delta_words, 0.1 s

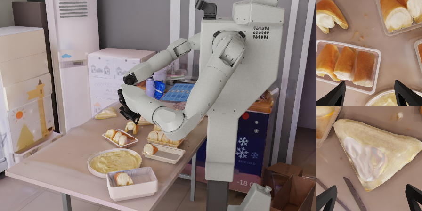R -118 795 2149, 35 93 10, -89 36 -28, 88. L -145 734 1772, 11 91 40, 72 21 -66, 64. Camera 903, 0 34 94, 100 0 0

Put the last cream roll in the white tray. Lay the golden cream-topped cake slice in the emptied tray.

R open 1 L right 36 down 2 near 43 tipnear 1 ccw 4 open 2
